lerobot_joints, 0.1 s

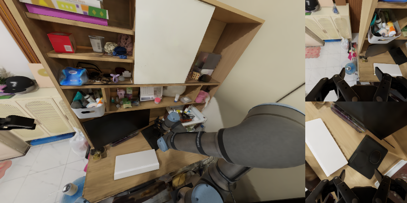R joints -73 -100 -137 -21 92 -38, 459 -290 231, 20 10 -98, 81 -58 11, 87. L joints -45 -54 -110 -87 70 41, 375 364 627, 46 -2 -89, 0 -100 2, 87. Camera 67 11 965, 72 -33 -61, -30 -94 15
{"right_j1.pos": -72.6, "right_j2.pos": -99.6, "right_j3.pos": -137.1, "right_j4.pos": -20.8, "right_j5.pos": 91.8, "right_j6.pos": -37.7, "right_grip.pos": 100, "left_j1.pos": -45.1, "left_j2.pos": -54.0, "left_j3.pos": -109.8, "left_j4.pos": -86.7, "left_j5.pos": 70.4, "left_j6.pos": 40.8, "left_grip.pos": 100}

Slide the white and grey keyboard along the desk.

{"right_j1.pos": -72.8, "right_j2.pos": -114.7, "right_j3.pos": -145.5, "right_j4.pos": -2.7, "right_j5.pos": 95.5, "right_j6.pos": -55.1, "right_grip.pos": 100, "left_j1.pos": -45.1, "left_j2.pos": -54.0, "left_j3.pos": -109.8, "left_j4.pos": -86.7, "left_j5.pos": 70.4, "left_j6.pos": 40.8, "left_grip.pos": 100}
